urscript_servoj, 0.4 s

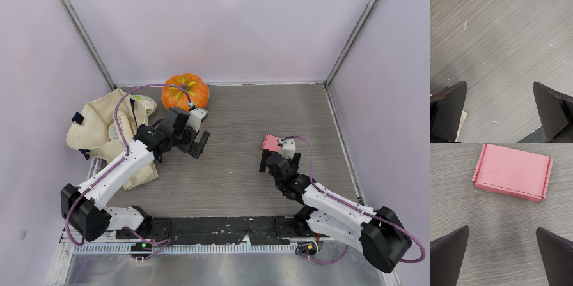R joints 39 53 20 -8 39 29, 247 -226 83, 85 -13 -51, -14 -99 1, 87. L joints -36 75 68 -42 0 0, 271 107 204, 53 -39 -75, -60 -80 0, 88. Camera -168 12 962, 50 1 -87, -1 -100 -2
servoj([0.6837, 0.9281, 0.3431, -0.1399, 0.6842, 0.5055]) # right
rq_move(2) # right
servoj([-0.6213, 1.3021, 1.1889, -0.7338, 0.0006, 0.0087]) # left
rq_move(0) # left

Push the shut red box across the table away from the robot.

halt
